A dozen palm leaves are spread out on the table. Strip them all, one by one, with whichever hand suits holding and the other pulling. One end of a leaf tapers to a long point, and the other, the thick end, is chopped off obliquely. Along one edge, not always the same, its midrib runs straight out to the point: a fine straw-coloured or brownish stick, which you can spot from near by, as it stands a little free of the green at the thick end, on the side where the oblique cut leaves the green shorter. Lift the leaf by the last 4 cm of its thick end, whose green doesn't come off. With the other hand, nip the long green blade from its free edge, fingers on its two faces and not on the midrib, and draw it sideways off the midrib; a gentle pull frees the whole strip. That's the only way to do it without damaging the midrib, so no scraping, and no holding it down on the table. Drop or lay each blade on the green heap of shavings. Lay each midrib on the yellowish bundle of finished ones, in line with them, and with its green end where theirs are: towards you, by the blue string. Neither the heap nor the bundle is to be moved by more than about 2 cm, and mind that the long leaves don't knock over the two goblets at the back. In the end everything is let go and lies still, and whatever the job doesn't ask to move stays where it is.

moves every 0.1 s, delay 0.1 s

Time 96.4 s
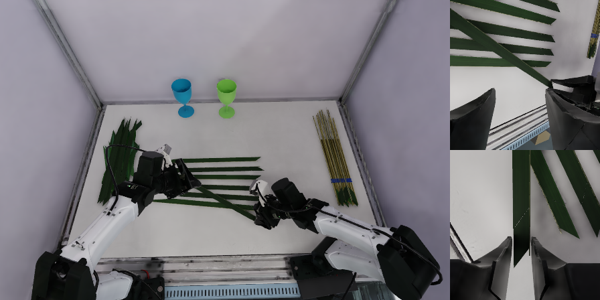C556 R528735337435571527555520581021 L476709355552566553575435507056

R473465526492549518500 L532503515504496487500
R472465526493548520500 L532504515504496487500
R470466525494547523500 L530506514504496489500
R468467523495546525500 L529508514504496490500
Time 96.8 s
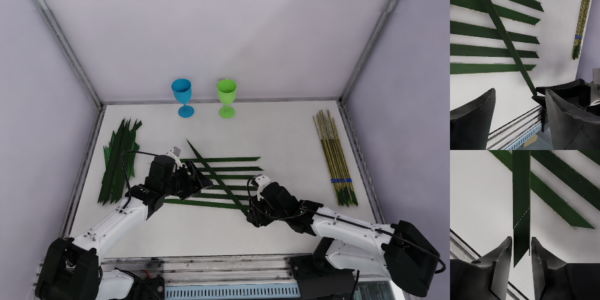C556 R523732338442571541577532555021 L485712356558561554568427508056

R467468519496542526500 L527511513504496493500
R467469516497538526500 L526513513504496494500
R471470513499530524500 L522513512503496496500
R474472510501523521500 L518511511503496497500
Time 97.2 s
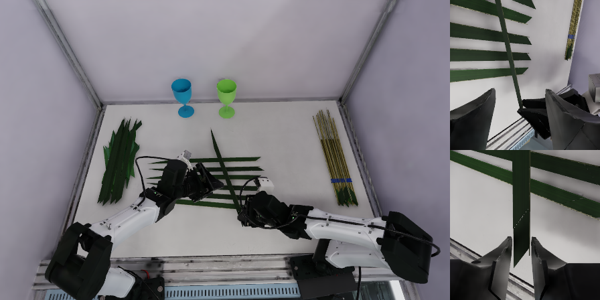C556 R516730337451568554586547519021 L495717357563556554563423508056

R479475510503516517500 L516511511503496498500
R483478509504511513500 L516511511503496499500
R487479510504508511500 L515513509503497500500
R489480511505506509500 L513513508502497500500
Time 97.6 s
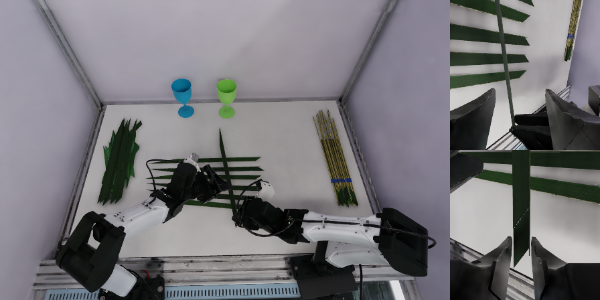C556 R512729336451565558583555508021 L501721357564556553562422508056

R490480511505505508500 L509508508503497500495
R491481511505504507500 L505504509503497500495
R491481511505503507500 L502500509503497500493
R491481511506503506500 L501499508503497500493
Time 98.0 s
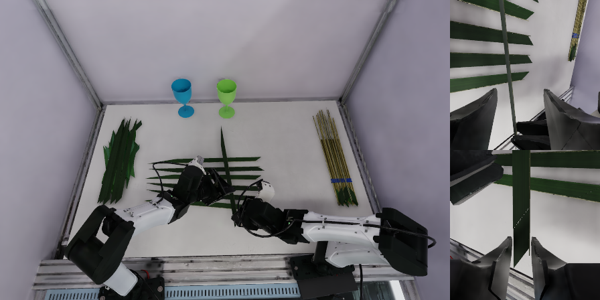C556 R512729336451565559582557506021 L504725357563557553562422509052

R491482510505503506500 L500499508503498500493
R493485508504502505500 L500499508502498500493
R495489505503501504500 L500499508502498500493
R498494502 L500499508502498500493
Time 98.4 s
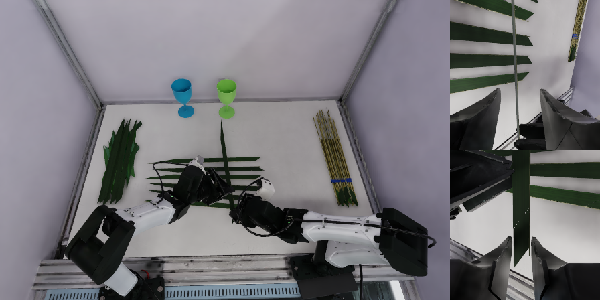C556 R510726338451561562580559506021 L505725357563556553562422509044

R499498500 L501498507502498500495
L501496506502498499500
L501495505
L501495504
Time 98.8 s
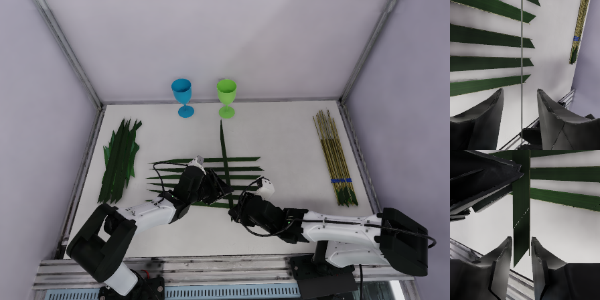C556 R510724339450559563579561506021 L504726358562556555563423509037

L501496503
L501497501
L501498501
L501498501
L501498501
L501498501
hold
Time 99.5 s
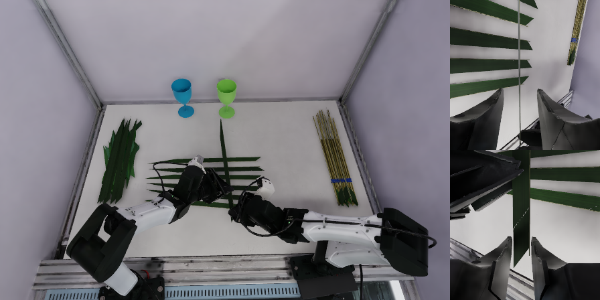C556 R510724339450558563579561507021 L505725358562555555562422509037

hold
hold
hold
R501501499499500499490 L500502499500500501482
L500503499500500501482
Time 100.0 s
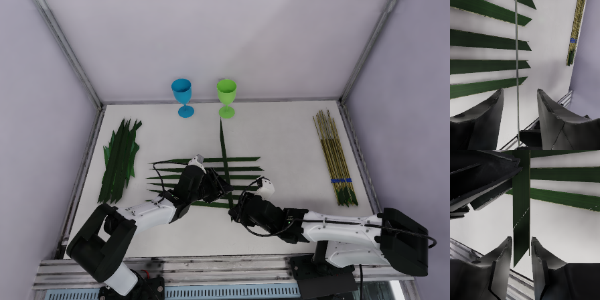C556 R510724339450558564579561507021 L505725359562555556562422508037

L499503499500500501469
L499503500500500501481
L499502500500500501489
R500501498
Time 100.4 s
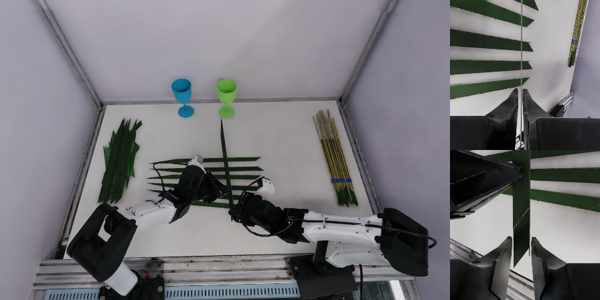C556 R510724339450558564579561506021 L504725359561556556562422509002

R500501498
hold
L496499498499501500499
L492498496498502501499
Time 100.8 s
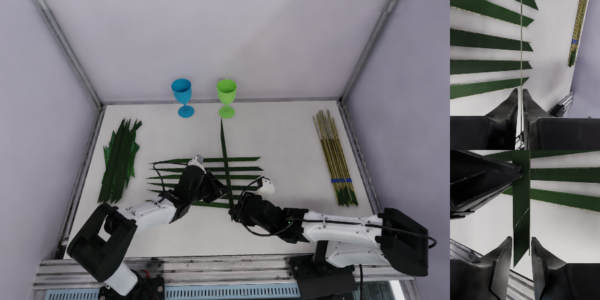C556 R510724339450559564579560506021 L505725359561556556562422509002

L484493495498503502499
L477487494498504502499
R514504501502497495490 L461488495501505506499
R530510504503496488490 L448491497504507511499
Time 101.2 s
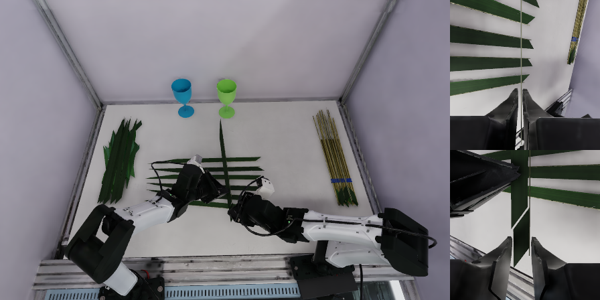C556 R509723339449559563578562506021 L503725358562557554562422510002

R552513508504495483490 L433496499506507515499
R568516511504494480490 L424502499505507517499
R578516513505494479490 L423505494503509517499
R581515512505492478490 L425506491502510516499
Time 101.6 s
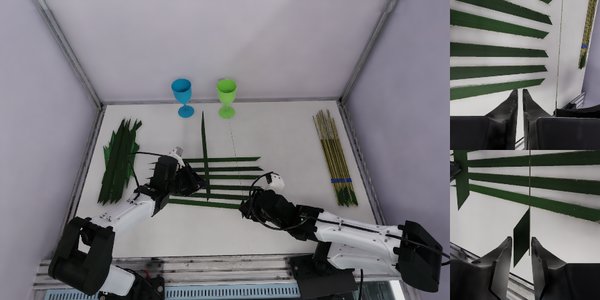C556 R522722343453560565583555510021 L482721363556560558570429505002

R579514512505491478490 L427505491502510516499
R577515512505490479490 L429501493503510515499
R576514514505490479490 L430497497504510515499
R574513516506490479490 L430496498504510514499
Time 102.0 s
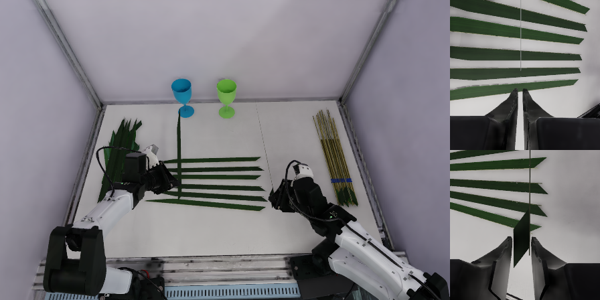C556 R547720351465560572591541510021 L457723366547567558580440504002

R573512515505490479490 L431499498502510514499
R572510515505490479490 L431504498500509514499
R574507518505492479490 L432511496498509514499
R576501522506493479490 L433514496497508513499
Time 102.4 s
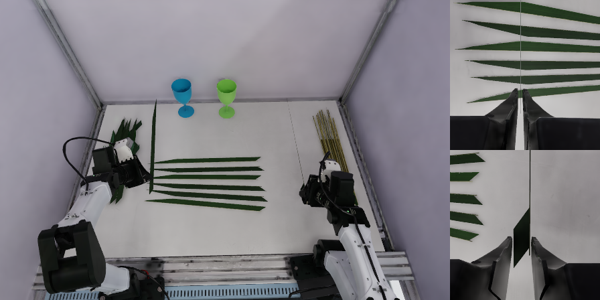C556 R575723356481564574597523505021 L433721370537570562588453500002

R578499524507494479490 L434515497497508513499
R581499526508494478490 L434515500497507512499
R577504523507495479490 L439518500497506510499
R573506522506496480490 L444521500496505509499
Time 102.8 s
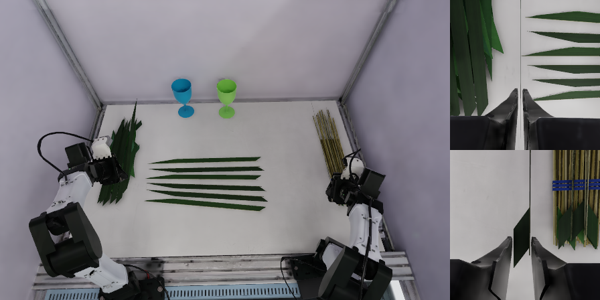C556 R600727359494570571600508500021 L409724374527575561594467499002

R557510518505497485490 L459523497496504505499
R544512514504498490490 L472523496495503503499
R527510510504498494490 L486519493495502500499
R516507508504498497490 L493514493496502499499
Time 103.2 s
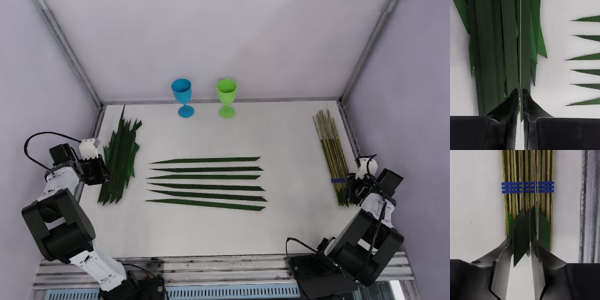C556 R616734361502572570600498499021 L395731376523578559596473499002

R510501508504497497490 L498507493497502499499
R506499507504497498490 L499504494
R505498506504498498490 L500502494
R505497506504498499490 L501502494
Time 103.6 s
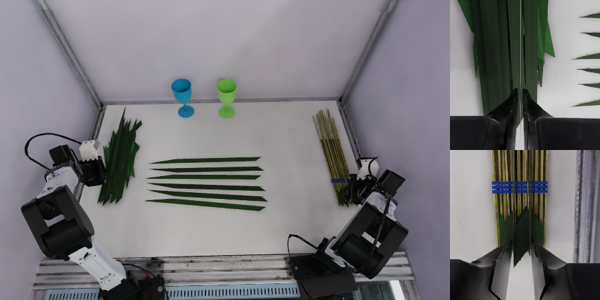C556 R618735362503572570600497500021 L394733375523578558596473499002

R505497506504499499490 L501502493
R504497505504499499490 L501503493
R504498504503499499490 L501502494
R502498503 L502502495
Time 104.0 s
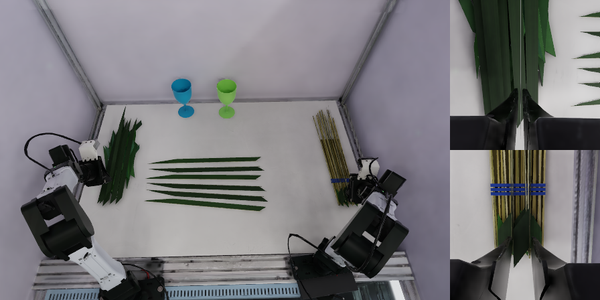C556 R618735362503570571600496500021 L393733375523579557596473498002

L503501497
L503500498
L502500499
hold
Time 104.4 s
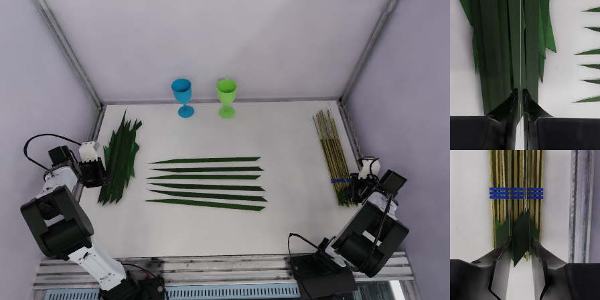C556 R619734363503569572600495501021 L393734374524580556596473498002

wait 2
R498508498497500502490 L502506500499500498499
R497515496495500504490 L503514498497500497499
R496518495494500505490 L503517498496500497499
R496516496495500505490 L503518497496500497499
R498508497497500502514 L502511498498500498516
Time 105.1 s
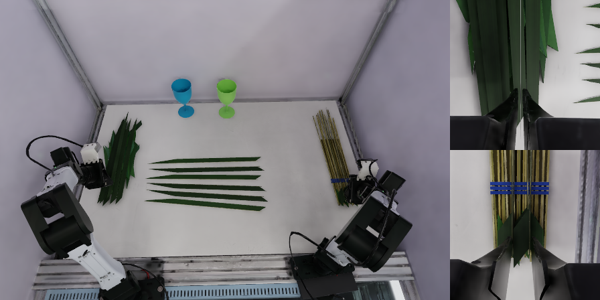C556 R618738362500572569600499501021 L394737373526581553596470499002

R499504499499500501507 L501505500499500499516
R500501499500500500505 L501501500500500499514
hold
hold
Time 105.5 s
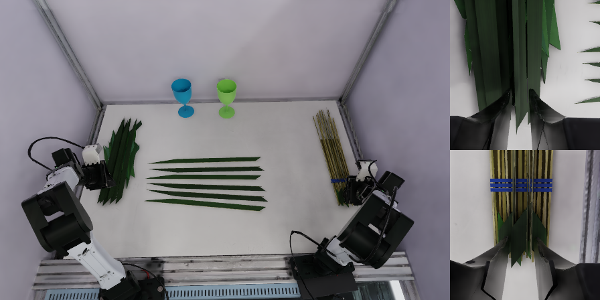C556 R618740362499573569600501501028 L394739373526581552595469499017

hold
hold
R498503494492501501500 L500501500500499500510
R496505488484502502500 L500501500500499500510
R494502490480501502500 L500500499500499500509
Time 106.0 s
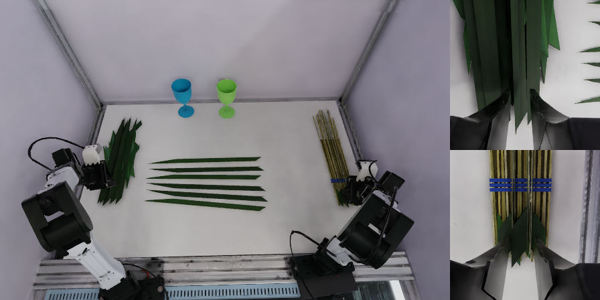C556 R618740362499574568600501501027 L395739373527581552595469499023

R492500491478500502500 L501498498499499499500
R482493491484494502509 L502491496498499499509
R476487488489490501508 L504484494497498499508
R461484484495481500507 L508470491496495501506
